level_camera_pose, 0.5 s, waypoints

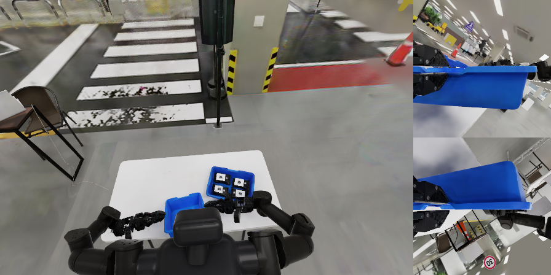R -28 1102 415, -98 19 4, -13 -81 57, 11. L -281 1111 371, 95 6 29, 12 81 -57, 10. Camera 1268, -2 75 66, 100 2 0
R493775354402519504487419557011 L430778343595506529512581443010

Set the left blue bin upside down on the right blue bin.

R494760353405530488478467592000 L432764340596509526522533408000
